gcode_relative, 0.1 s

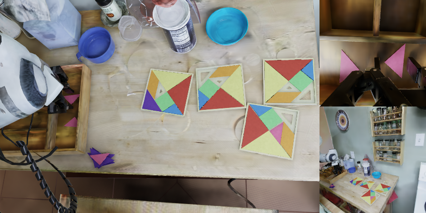R 419 287 25, 0 0 -100, 99 11 0, 46. Camera 144 -205 856, 28 24 -93, 7 -97 -23

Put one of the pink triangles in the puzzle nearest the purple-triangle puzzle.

G91 G1 X-0.3 Y0.0 Z-0.3 A0.0 B0.0 C0.0 S46.0
